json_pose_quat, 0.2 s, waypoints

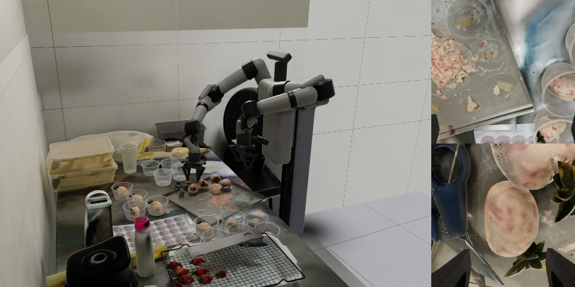R 449 35 70, 13 13 -98, -72 70 0, 50. L 310 289 233, 1 0 -100, 0 100 0, 89. Camera 941 1622 858, -34 -88 -34, -93 36 0
{"right": {"position": [0.449, 0.035, 0.070], "rotation": [0.086, -0.388, 0.917, 0.035], "gripper": 0.050}, "left": {"position": [0.310, 0.289, 0.233], "rotation": [0.004, 0.002, 1.000, 0.001], "gripper": 0.089}}

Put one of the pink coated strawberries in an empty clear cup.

{"right": {"position": [0.450, 0.037, 0.055], "rotation": [0.088, -0.387, 0.917, 0.039], "gripper": 0.052}}
